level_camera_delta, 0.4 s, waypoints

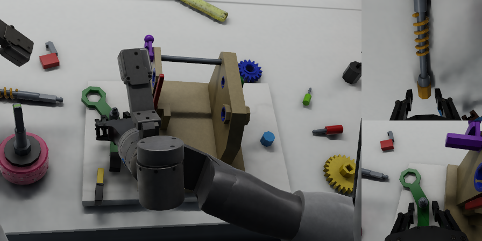R 24 706 488, -22 65 73, 96 0 28, 32. L -275 716 545, -20 98 0, -1 0 -100, 40. Camera 750, 16 81 57, 98 -19 0

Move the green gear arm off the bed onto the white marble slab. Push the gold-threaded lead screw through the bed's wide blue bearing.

R498504508500500500468 L498510499499500500460
